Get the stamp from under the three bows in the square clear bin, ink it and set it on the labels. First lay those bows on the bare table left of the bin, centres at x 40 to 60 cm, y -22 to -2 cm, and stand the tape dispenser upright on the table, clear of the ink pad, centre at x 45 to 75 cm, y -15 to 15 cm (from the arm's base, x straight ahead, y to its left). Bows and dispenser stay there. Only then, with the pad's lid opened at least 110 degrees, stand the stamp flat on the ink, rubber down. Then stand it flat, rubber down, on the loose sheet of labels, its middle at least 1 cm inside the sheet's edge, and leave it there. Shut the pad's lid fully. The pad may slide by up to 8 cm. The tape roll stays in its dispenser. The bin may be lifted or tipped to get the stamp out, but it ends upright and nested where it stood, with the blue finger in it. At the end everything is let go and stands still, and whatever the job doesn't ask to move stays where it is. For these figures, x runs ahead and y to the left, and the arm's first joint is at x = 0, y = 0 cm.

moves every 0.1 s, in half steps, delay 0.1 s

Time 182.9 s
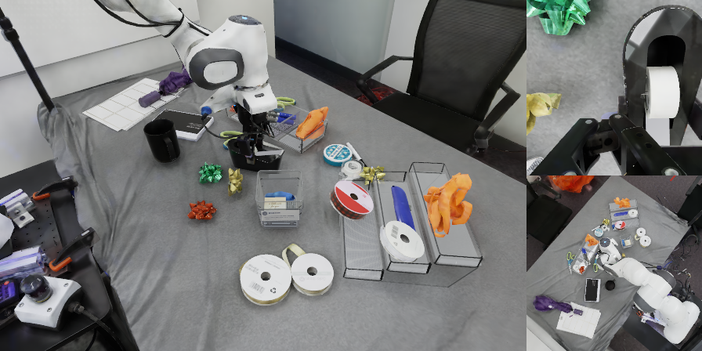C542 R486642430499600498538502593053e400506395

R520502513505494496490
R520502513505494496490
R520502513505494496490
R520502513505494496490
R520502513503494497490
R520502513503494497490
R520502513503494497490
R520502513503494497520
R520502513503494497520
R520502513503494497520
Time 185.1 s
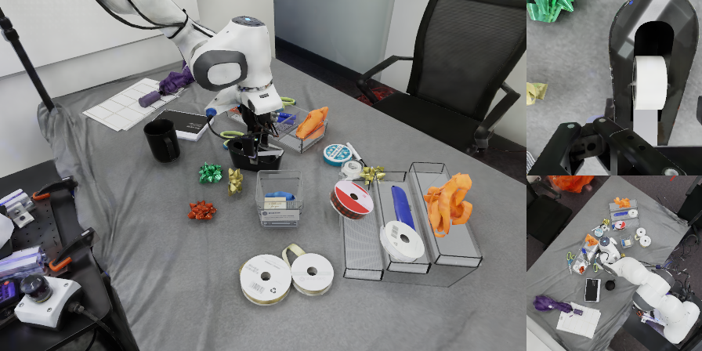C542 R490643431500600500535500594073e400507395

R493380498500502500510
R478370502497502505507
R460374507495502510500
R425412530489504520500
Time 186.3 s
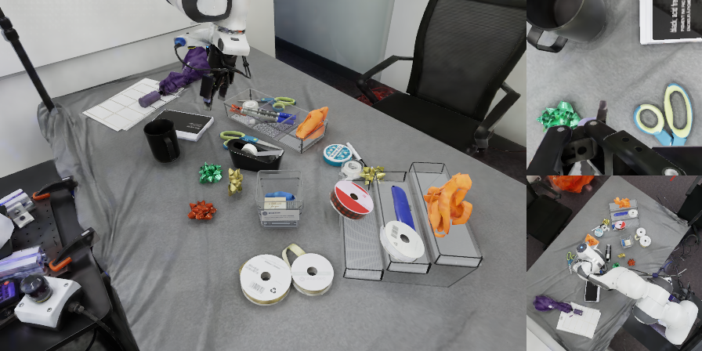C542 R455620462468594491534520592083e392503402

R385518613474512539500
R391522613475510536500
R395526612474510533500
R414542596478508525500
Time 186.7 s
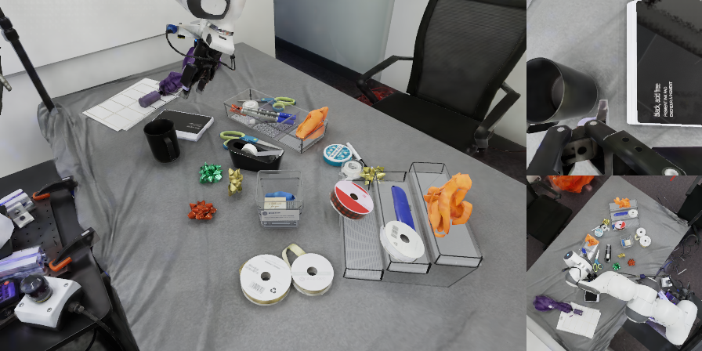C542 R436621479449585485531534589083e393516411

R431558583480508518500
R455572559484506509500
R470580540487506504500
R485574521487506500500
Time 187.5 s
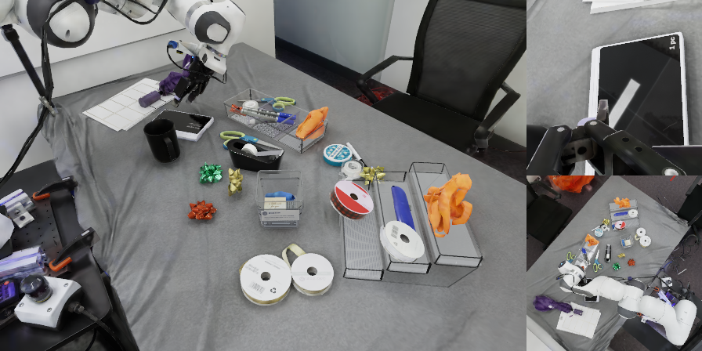C542 R423638493439577482528542586083e395540420

R496518499491504496500
R496510501491504496500
R496504499491504496500
R496504499491504496500
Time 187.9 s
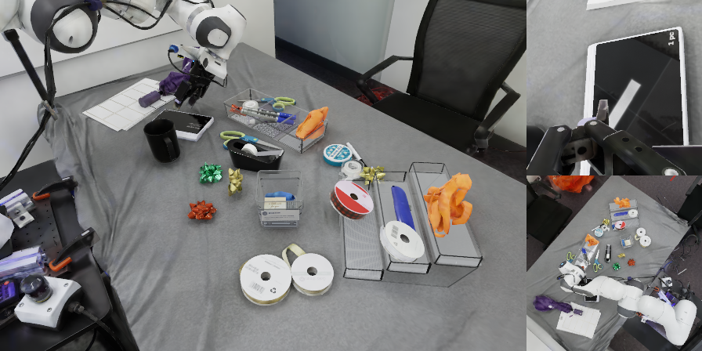C542 R423641493439577482528543586083e395543420

R496506499491504496500
R495506497491502496500
R497506497493500498500
R500504494495500497500
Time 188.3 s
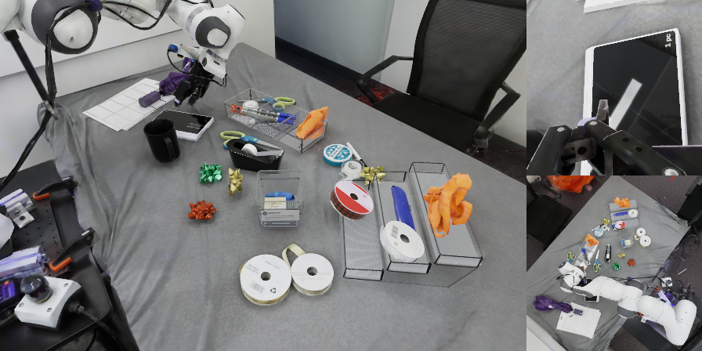C542 R422641494439577481530544585083e395543420

R504502493
R506498492
R505498494
R503496495
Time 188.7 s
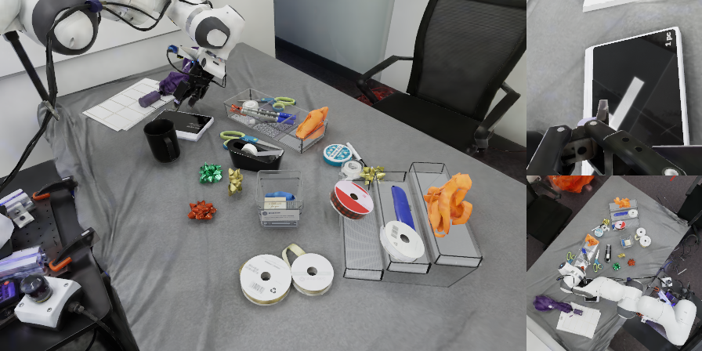C542 R422642494439577480530545584083e395544421

R499496498
R499496498
R499496498
R499496498
R499496498
R499496498
R499496498496494493500
R498496499490490486500
R496494499486486479500
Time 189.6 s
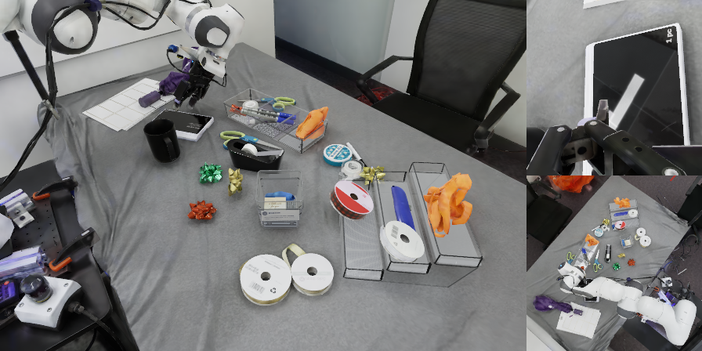C542 R423641493441578478530546584083e394544421

R494494502483484476500
R496496501481484472500
R498498501481484472500
R501502498484484473500
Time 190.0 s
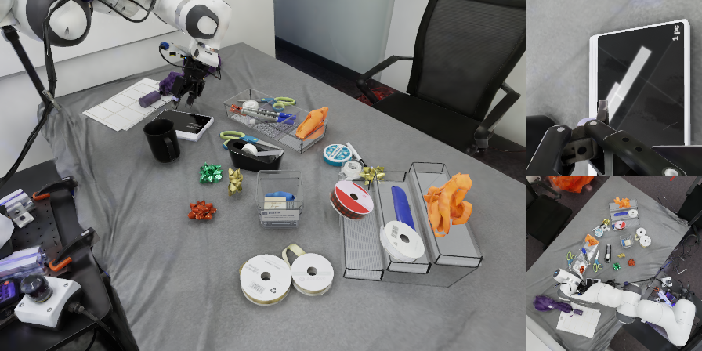C542 R422640493454582467528549582083e389542425

R503504495484484473500
R510506491484484473500
R514510490484484473500
R516512489487486477500
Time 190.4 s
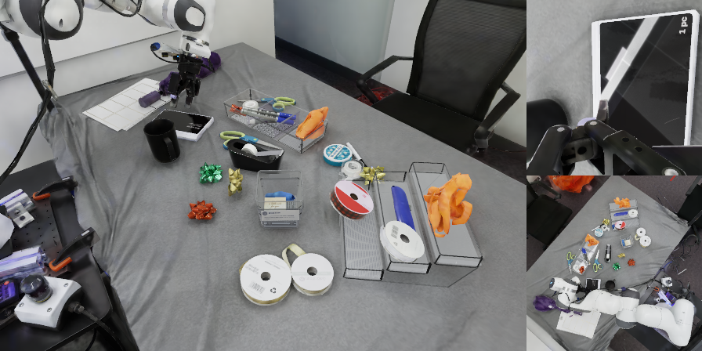C542 R423640492470584455528553580083e384541428

R518514489488488481500
R512514492492492488500
R508516493496496493500
R503518495
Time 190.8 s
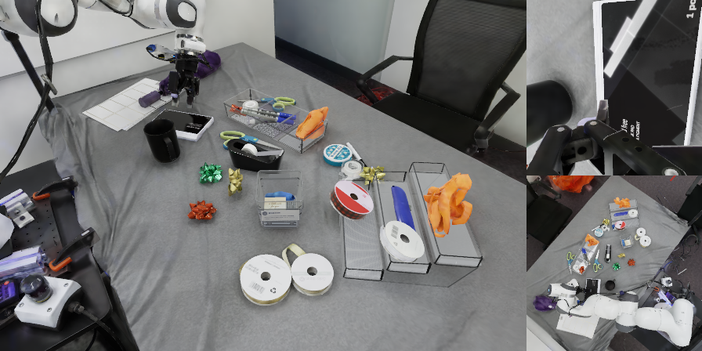C542 R425640491481584449528555579083e380541430

R501518496
R499518498
R498518499
R498516501
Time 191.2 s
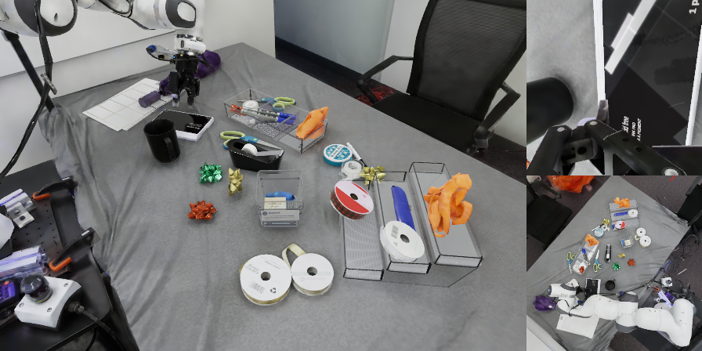C542 R425640491482583448528555579083e380542431

R499514502
R501510504
R502506506
R502502506
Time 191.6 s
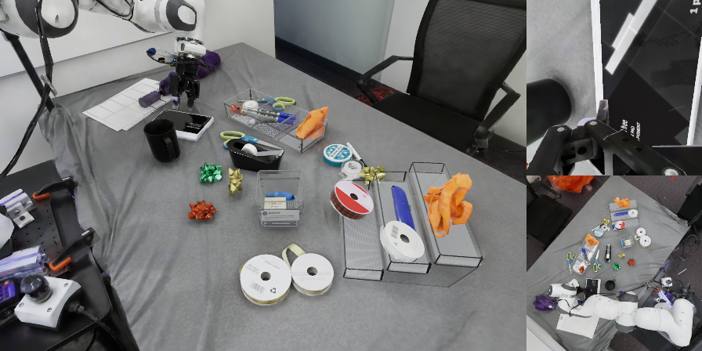C542 R425642490482583448528555578083e380542431

R499500504
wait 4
R498506499
R496514495
R495522491499500502500
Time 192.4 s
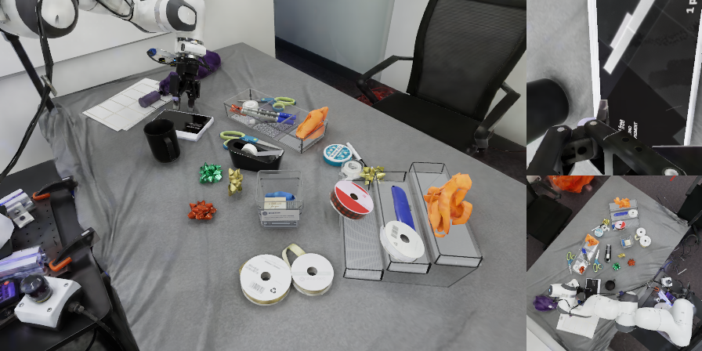C542 R425642491483584448528555579083e380543431

R494526487
R495520491
R496514493
R497506497
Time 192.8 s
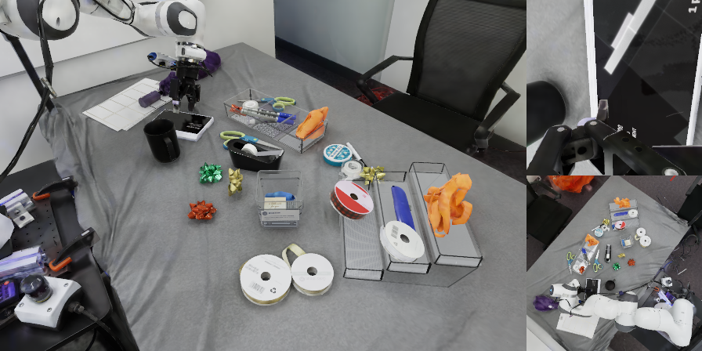C542 R425645490482583448528555578083e380543431

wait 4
R494500487495500504500
R491498478493500504500
R491496478493500504500
R491496478491500505500
R490488474491500505500
R490478474489500505500
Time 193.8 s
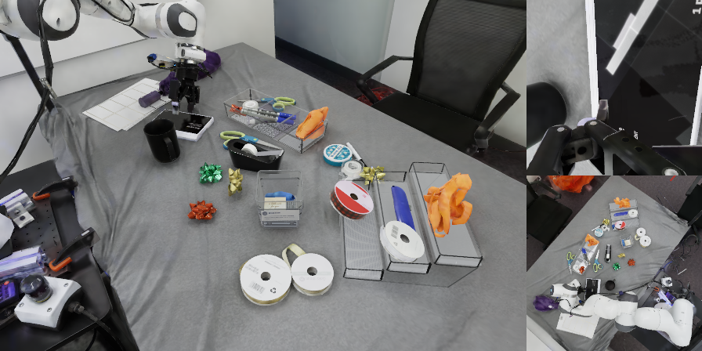C542 R424646489482583447528556578083e380544431

R490466474489500505500
R492454473488498503500
R493442475488498503500
R495432474488498503500
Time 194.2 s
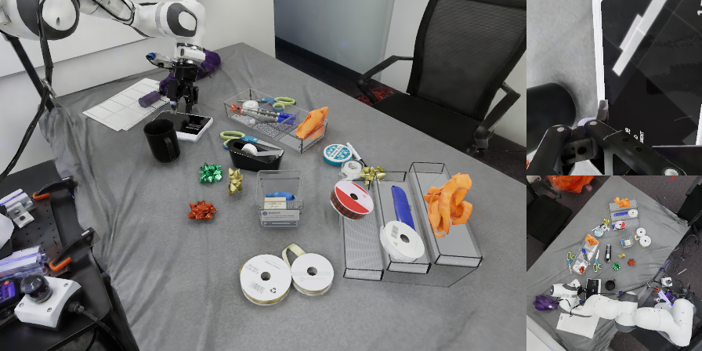C542 R423644487480581444527559576083e380543431

R496442478488498503500
R496458480490498503500
R497472484492498502500
R500482487494498502500
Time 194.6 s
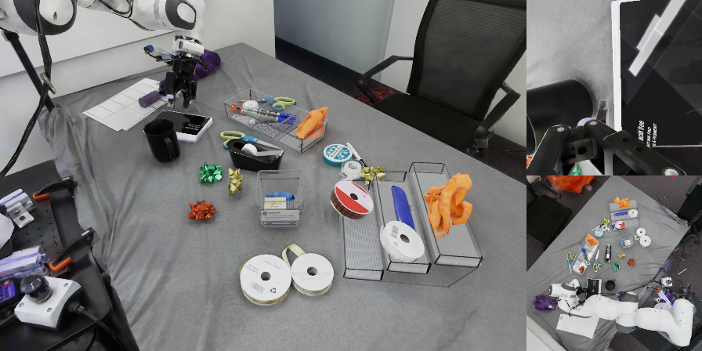C542 R423638486479579442527561574083e380541430

R500484487
R501484489
R502484491
R501486496
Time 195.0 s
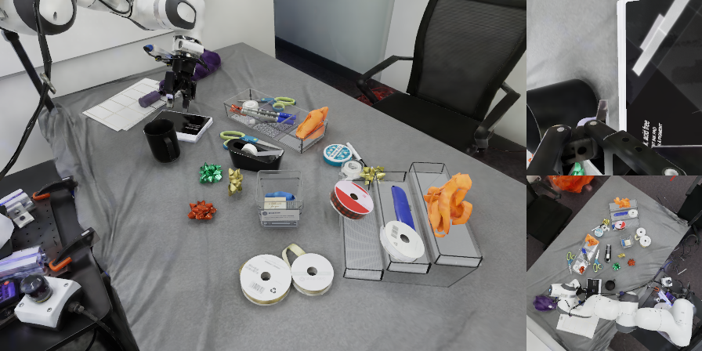C542 R422637484479578441527563573083e380541430

R502490499
R502496499
hold
hold
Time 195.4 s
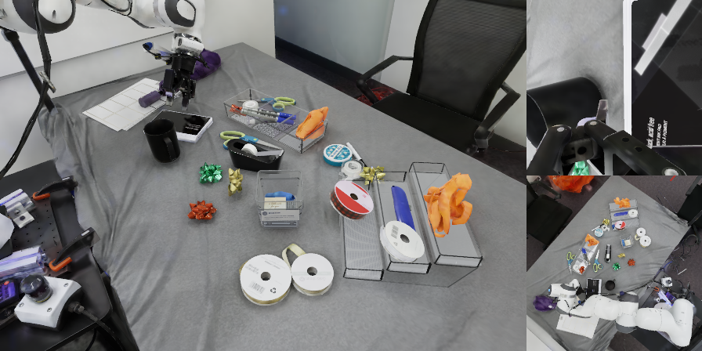C542 R422636484479577440526563573083e380540430

hold
R505504515506498498500
R510506533511496495500
R511518536513496494500
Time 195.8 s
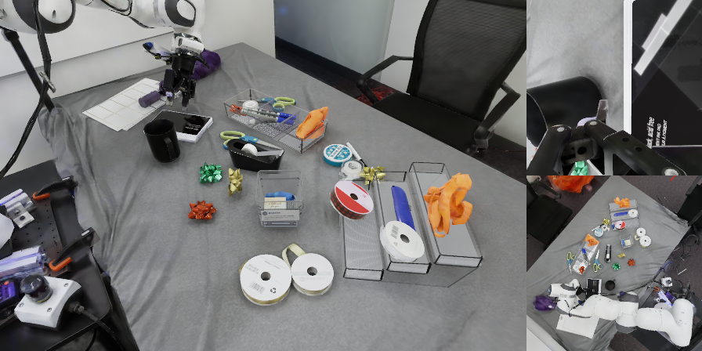C542 R423636484479578441526563573083e380540430

R509530537515498494500
R505544526511498495500
R505558515508500498500
R499558504
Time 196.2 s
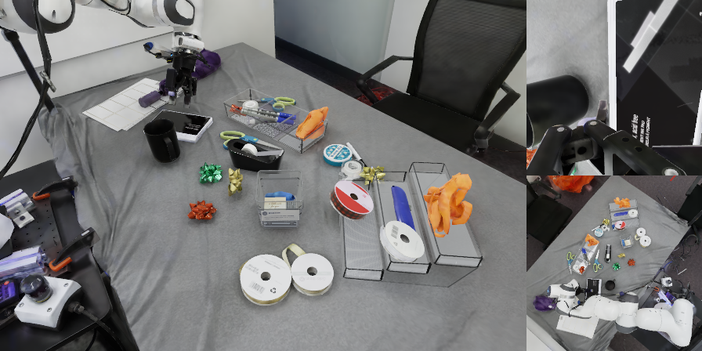C542 R424637488482581444526559577083e379540431

R497554497500500500500
R498540499
R499528504
R502520508
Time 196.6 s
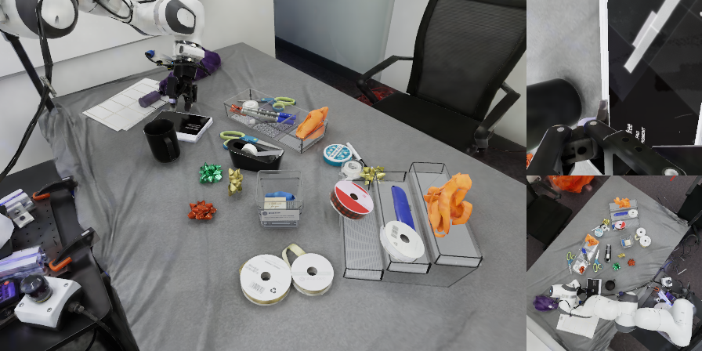C542 R423643486481580443525560576083e380543431

R503516510
R503516512
R503516512
R503514510
R502512508
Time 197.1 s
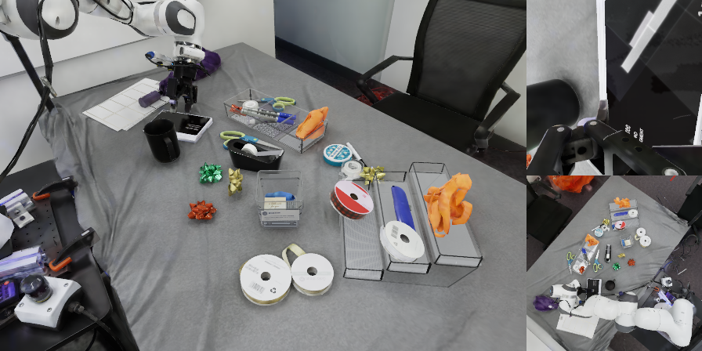C542 R423643487482580443525560576083e380543431

R500508506
R499504504
hold
hold
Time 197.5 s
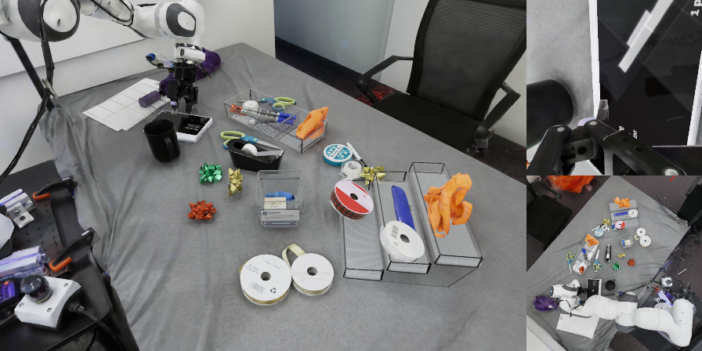C542 R423645487482581444525559577083e380544431

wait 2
R495496489496502501500
R492494479492502502500
R491494478492502502500
R491494478492502502500
R491484476490502503500
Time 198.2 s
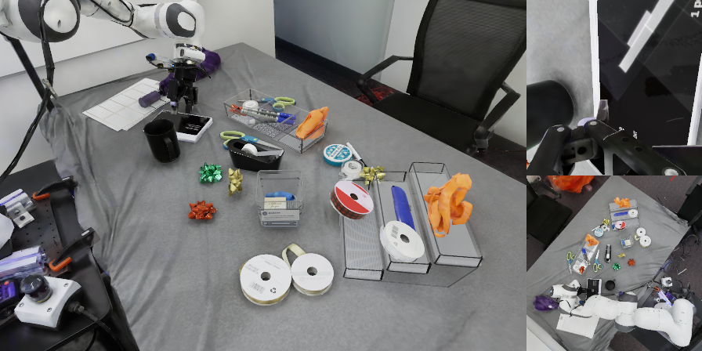C542 R423645487482581444525559576083e380545431

R490474474488502503500
R490460472488502503500
R492450473488502503500
R492438473488502503500
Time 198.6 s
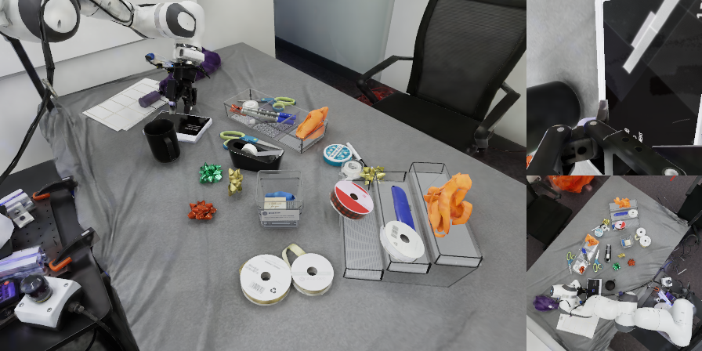C542 R422644486481579441525562575083e380544431

R495430474487500504500
R495442476488500503500
R496456480492500502500
R497472484494500502500
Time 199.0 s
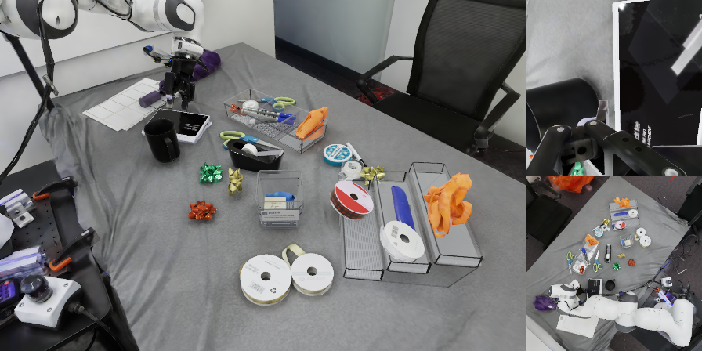C542 R422638484479576439524564573083e380543431

R497478484
R497480482494500502500
R497480482
R498482486
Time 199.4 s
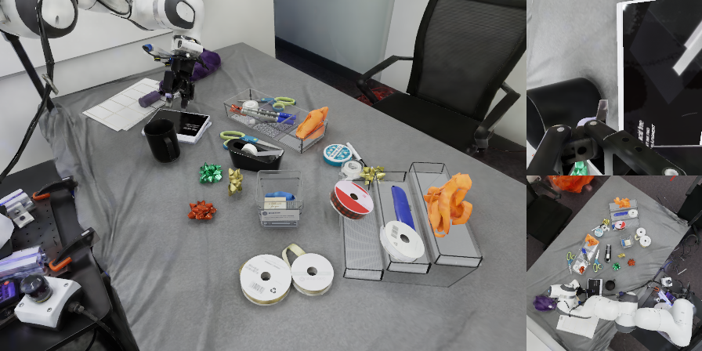C542 R421637484479576438524565572083e379542431

R499486488
R500492492
R500498494
R501500496
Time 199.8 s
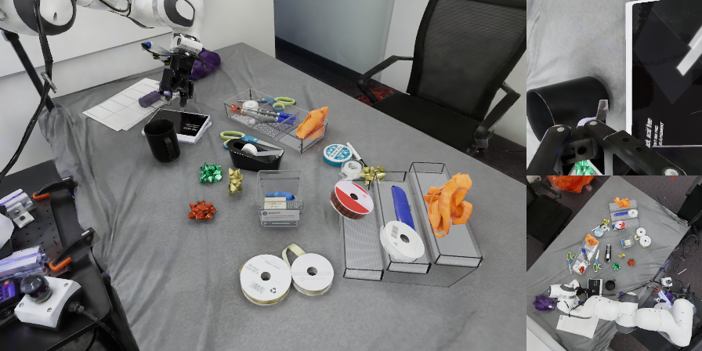C542 R421635482479575437524566571083e379541431

hold
hold
hold
hold
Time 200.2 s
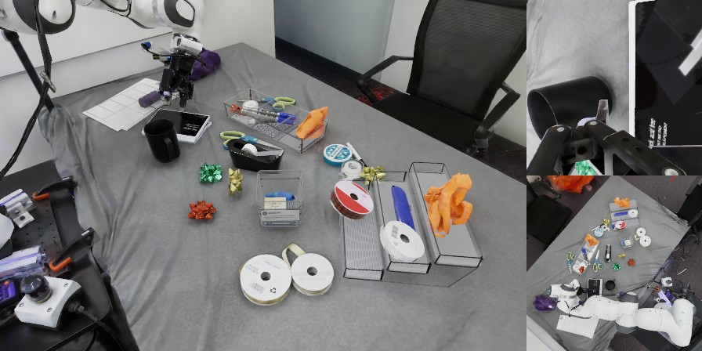C542 R421634482479574437524567571083e379540431

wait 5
R501502504
R501502504
R501502504
R501502504
R501502504
R508504519508498498500
R512506534513496494500
R512514534513496494500
R508524527512496497500
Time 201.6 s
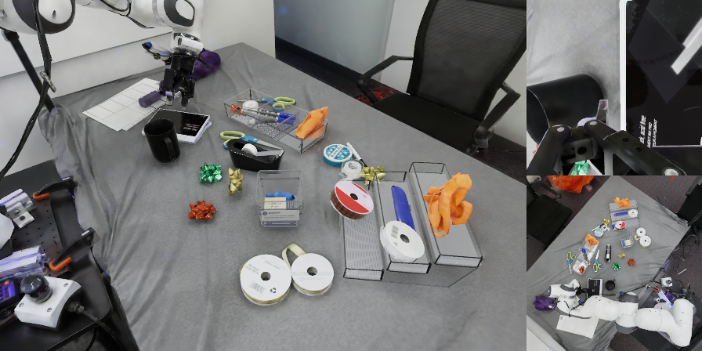C542 R423635484481577440524563574083e379540431

R504536513506498498500
R501548504
R496550493
R494548487496500501500
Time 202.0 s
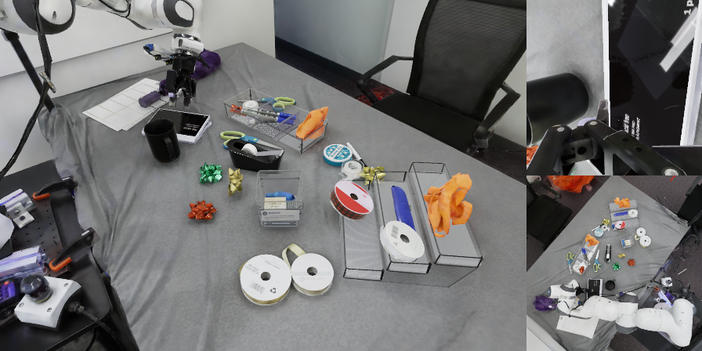C542 R423638487483580442524560576083e379541431

R495534489
R496522493
R499514496
R499510498
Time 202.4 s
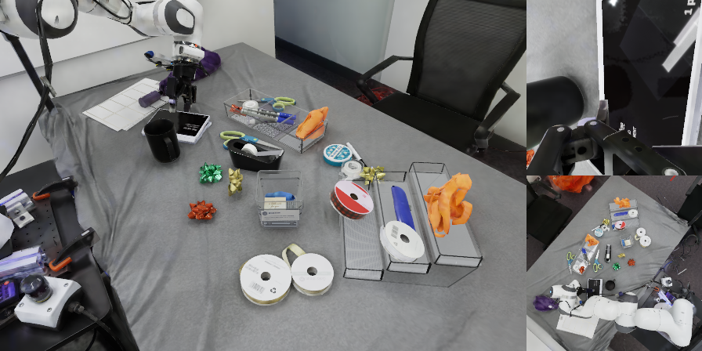C542 R423642486482579441523561575083e379543431

R500510500
R500510500
R500510500
R500508500
R501506502
R501502504
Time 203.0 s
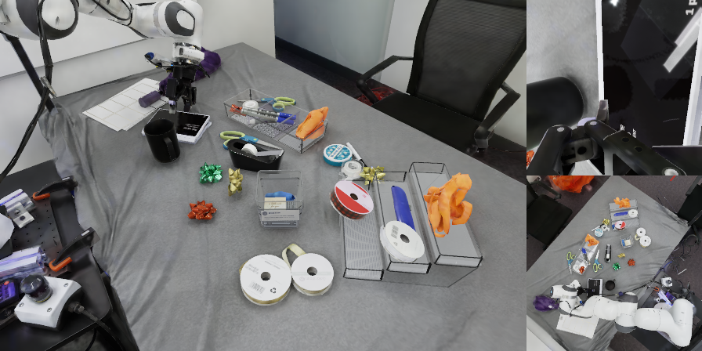C542 R423643485482579441523562575083e379543431

R501500504
hold
hold
hold
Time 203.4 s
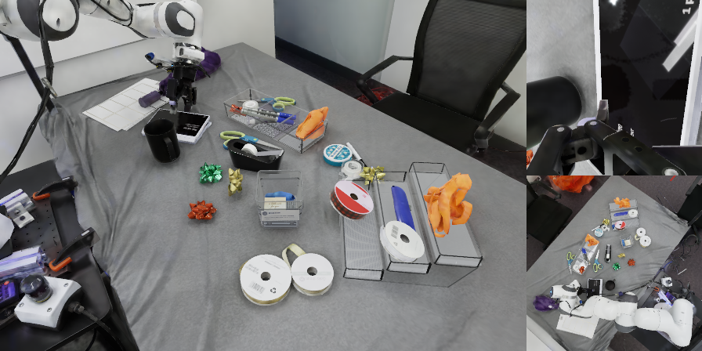C542 R423644485483579441523561575083e379544431

R492498481493502504500
R487496462485502506500
R487494464487502506500
R492494471488502503500
R493488475490502503500
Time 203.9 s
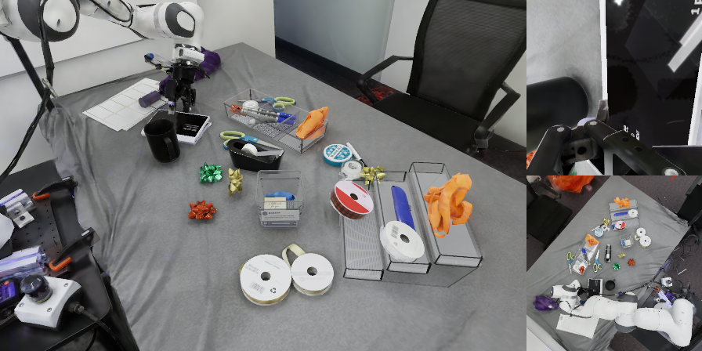C542 R422643483482577438523564573083e379544431

R491480476491502505500
R491468476489502505500
R490456474489502505500
R492446473489502505500
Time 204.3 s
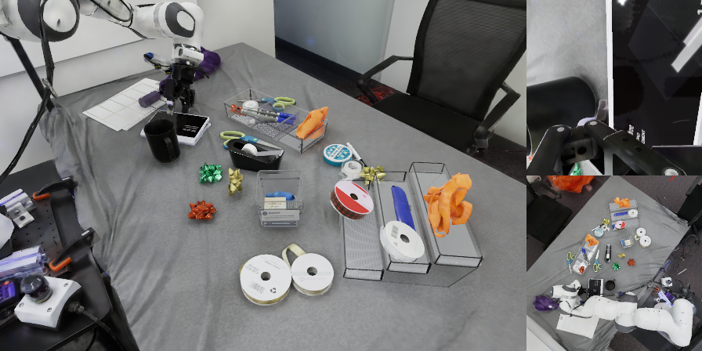C542 R421642481481575436522567571083e379544431

R492440473489500505500
R493448477491500505500
R494458481493500504500
R494470485495500504500
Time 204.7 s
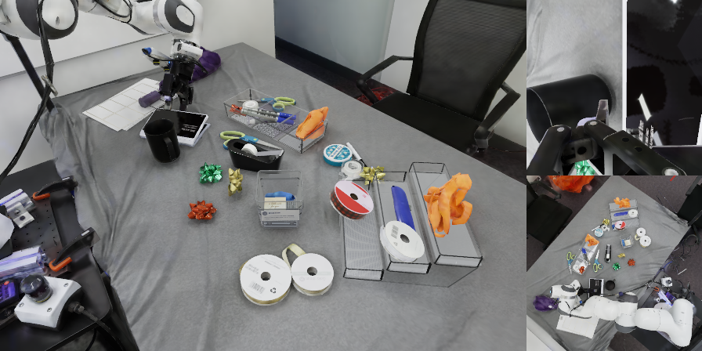C542 R421637480480572434522569569083e379543431

R494476485495500504500
R494478485
R494478487
R497480488
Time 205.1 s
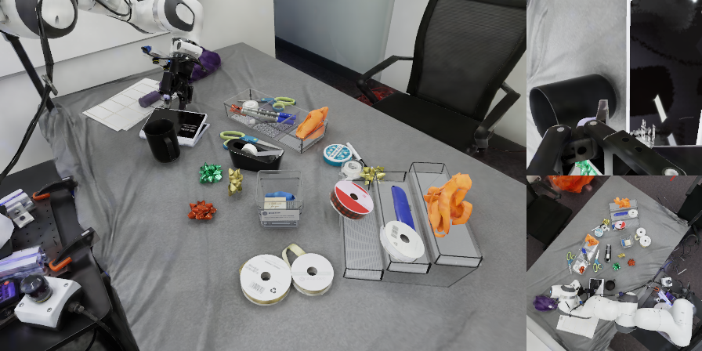C542 R421636479479571433522570568083e379543431

R498486492
R498492494
R498498494
R499500496
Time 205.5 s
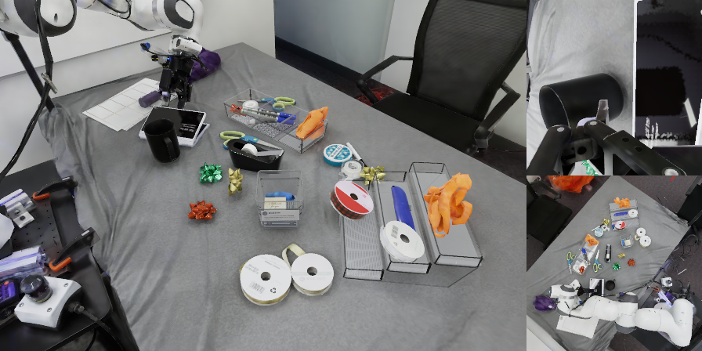C542 R420634478479570432521571567083e379542431

hold
hold
hold
hold
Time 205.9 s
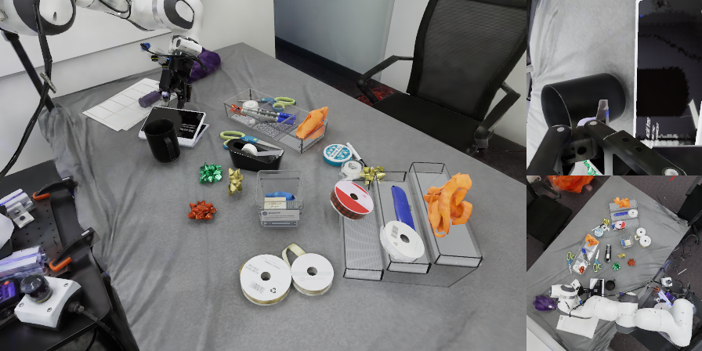C542 R420633478479570432521571567083e379541431

hold
R500508513506498498500
R499514523510498497500
R495524510506498498500
R491532490502498499500
R489528478
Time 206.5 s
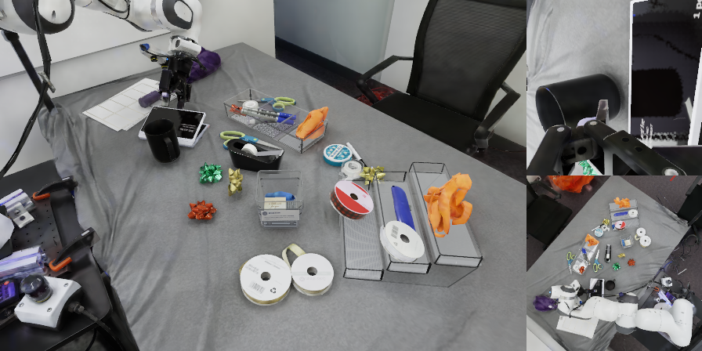C542 R420635479480571433520570568083e379540431

R492518473498500501500
R496506480
R500500492
hold
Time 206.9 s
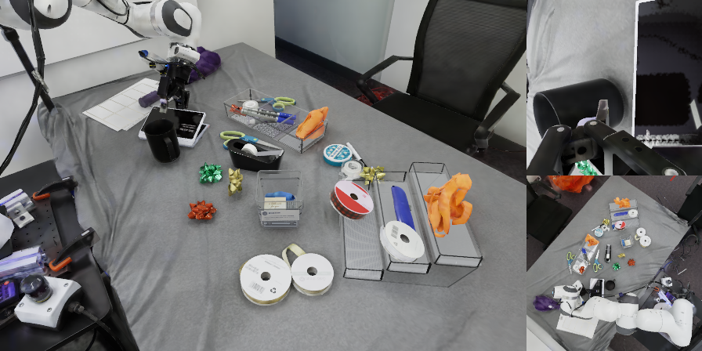C542 R418638475479569431520572567083e378538431

R501502504
R502504506
R504506505
R504504505
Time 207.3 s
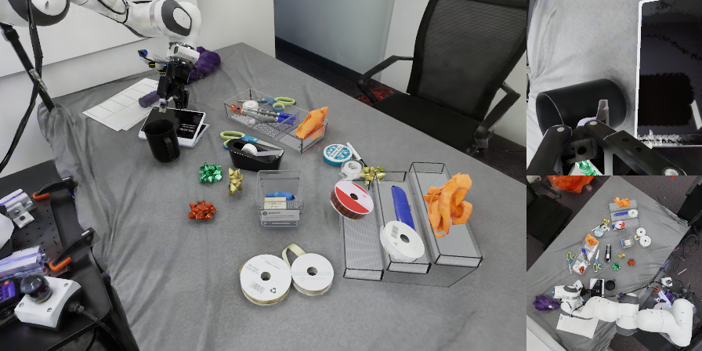C542 R418637474479570431520572567083e378537431

R503504503
hold
hold
hold
